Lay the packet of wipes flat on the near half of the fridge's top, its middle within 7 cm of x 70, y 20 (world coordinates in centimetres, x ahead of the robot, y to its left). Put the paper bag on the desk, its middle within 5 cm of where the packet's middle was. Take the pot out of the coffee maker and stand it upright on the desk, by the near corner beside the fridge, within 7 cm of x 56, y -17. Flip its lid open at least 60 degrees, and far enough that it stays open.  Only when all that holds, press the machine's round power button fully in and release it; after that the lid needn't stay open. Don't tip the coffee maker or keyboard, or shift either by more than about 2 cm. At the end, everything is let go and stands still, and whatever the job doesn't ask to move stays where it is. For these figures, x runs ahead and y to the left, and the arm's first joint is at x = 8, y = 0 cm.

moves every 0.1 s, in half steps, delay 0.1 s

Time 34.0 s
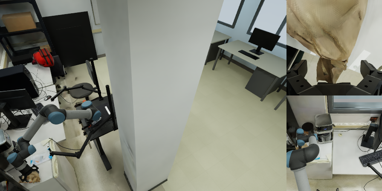C542 R249887396528594481555500583085

R513532495
R512528496
R509522495
R509516498
R507510499500500500460
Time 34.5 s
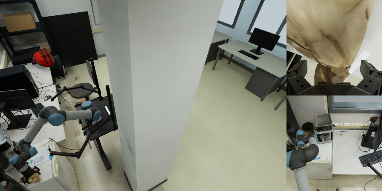C542 R250893395528594481555500583085

R506502501500500500460
R503500500500500500460
R503496500500500500460
R503494500500500500460
R503492500500500500460
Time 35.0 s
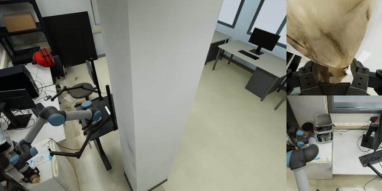C542 R250893395528594481555500583053

R503492500500500500460
R503490500500500500460
R503470500500500500460
R501450502
R509432521500502500490
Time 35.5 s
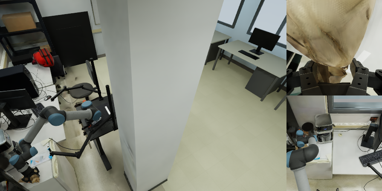C542 R251888395528594481556500583052

R515432542500504500490
R523418566500506500490
R525408577500508500490
R528400585500510500490
R528402585501510502490
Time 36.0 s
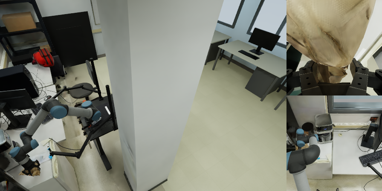C542 R256870410527594480560499580052

R528402585500510503490
R528402585500510503490
R528402587500510500490
R529404586500508500490
R529404586500508500490
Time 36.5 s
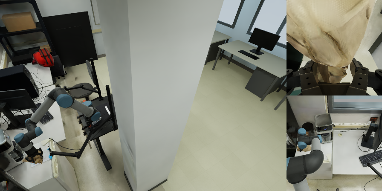C542 R261851427525594479565499576052

R529404586501510502490
R529404586501510502490
R531406588501510502490
R531406588500508500490
R531406588500510500490
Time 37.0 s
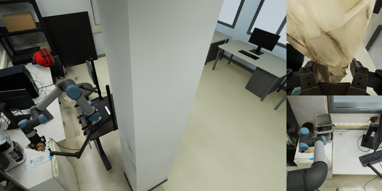C542 R268831446523595478571500571052

R528418577500508500490
R525430567500508500490
R515460539
R508482519
R502500503
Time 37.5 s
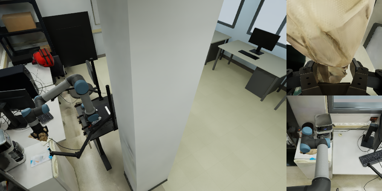C542 R272817458522595477574500567052

R502502503
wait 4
R489504499
R453520499501504502490
R402546501501508502490
R347576508501514502490
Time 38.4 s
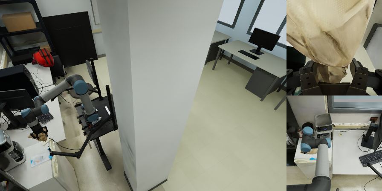C542 R265821458521595477575500566052

R305606520501516502490
R276634541501520502490
R260662566502522503490
R341612550501514502490
R343630569501514502490
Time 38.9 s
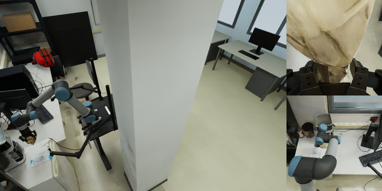C542 R218851469516595475584500554052

R335654594501516502490
R353640585501516502490
R370646597501516502490
R378660613501516502490
R390646603501514502490
